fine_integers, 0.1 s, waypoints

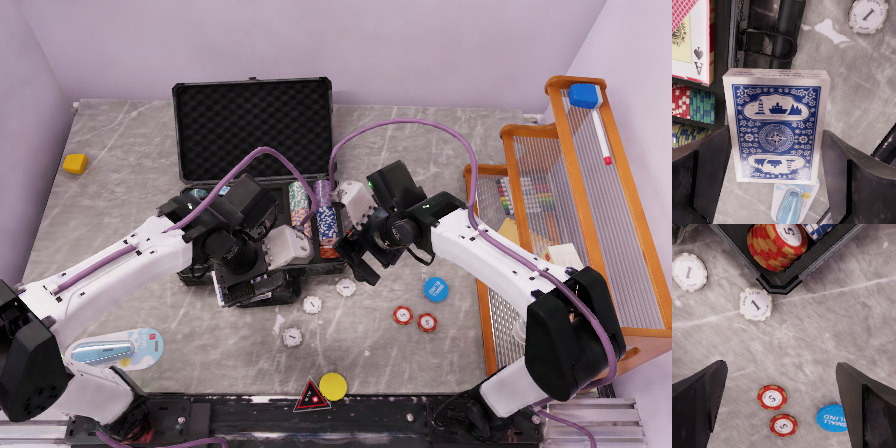R 272 -107 109, 27 41 -87, 82 -57 -1, 79. L 212 118 134, 16 -29 -94, -95 -29 -7, 65. Camera -166 1 953, 52 -5 -86, -1 -100 5
27207,-10717,10887,-25006,-13097,-6429,7881,21174,11774,13371,23726,-17833,4550,6533

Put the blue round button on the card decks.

26882,-16736,11734,-26276,-10972,-7597,7328,27871,11984,14517,23188,-18364,4733,5142
